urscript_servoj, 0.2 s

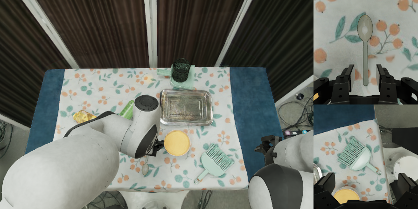R joints -1 -42 0 -153 1 112 45, 331 -248 315, 1 1 -100, -100 2 -1, 85. L joints -25 7 3 -146 -8 140 120, 367 96 71, -23 0 -97, -2 100 0, 31. Camera 221 25 911, 39 7 -92, 17 -98 -1
servoj([-0.0099, -0.7248, 0.0054, -2.6642, 0.0190, 1.9518, 0.7938]) # right
rq_move(0) # right
servoj([-0.4289, 0.1138, 0.0609, -2.5546, -0.1385, 2.4510, 2.0860]) # left
rq_move(163) # left

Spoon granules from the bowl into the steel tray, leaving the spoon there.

servoj([-0.4290, 0.1181, 0.0596, -2.5537, -0.1397, 2.4546, 2.0861]) # left
